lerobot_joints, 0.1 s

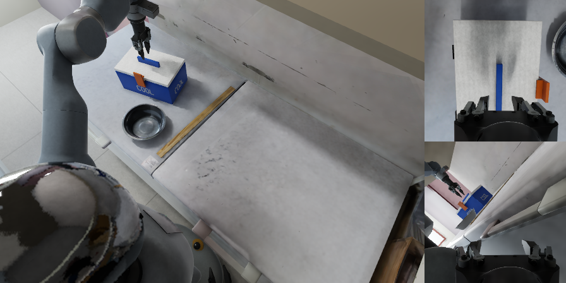R joints -127 62 42 106 53 4 -66, 118 -159 -32, 57 82 -9, 52 -44 -73, 71. L joints 115 55 -26 -35 -69 -11 82, 540 613 191, -3 8 -100, -95 -32 0, 40. Camera 117 -136 883, 36 31 -88, 65 -76 0
{"right_j1.pos": -127.1, "right_j2.pos": 61.6, "right_j3.pos": 41.9, "right_j4.pos": 105.6, "right_j5.pos": 53.3, "right_j6.pos": 4.4, "right_j7.pos": -66.0, "right_grip.pos": 68, "left_j1.pos": 115.4, "left_j2.pos": 55.2, "left_j3.pos": -25.6, "left_j4.pos": -35.0, "left_j5.pos": -69.2, "left_j6.pos": -10.8, "left_j7.pos": 81.8, "left_grip.pos": 39}

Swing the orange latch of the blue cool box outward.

{"right_j1.pos": -127.1, "right_j2.pos": 61.6, "right_j3.pos": 41.9, "right_j4.pos": 105.6, "right_j5.pos": 53.3, "right_j6.pos": 4.4, "right_j7.pos": -66.0, "right_grip.pos": 68, "left_j1.pos": 115.2, "left_j2.pos": 55.3, "left_j3.pos": -25.5, "left_j4.pos": -34.9, "left_j5.pos": -69.3, "left_j6.pos": -10.9, "left_j7.pos": 81.9, "left_grip.pos": 39}
